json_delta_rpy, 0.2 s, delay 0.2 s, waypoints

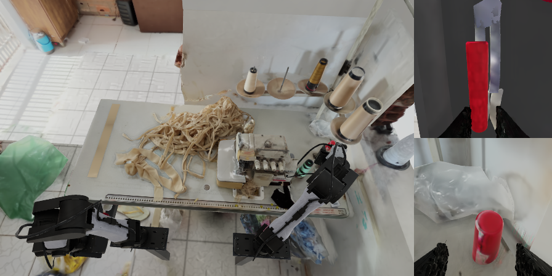R 417 -548 52, 91 -33 -26, -34 -94 0, 53. L -18 454 -62, 18 8 -98, -1 -100 -8, 21. Camera -136 -28 1000, 52 3 -86, 7 -100 1

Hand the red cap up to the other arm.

{"right": {"position": {"x": 16.1, "y": -10.5, "z": -4.7}, "rotation": {"roll": 0.8, "pitch": 0.5, "yaw": -0.4}, "grip": 0.58}, "left": {"position": {"x": -4.5, "y": -0.7, "z": 79.0}, "rotation": {"roll": 0.7, "pitch": 0.0, "yaw": -0.2}, "grip": 0.23}}
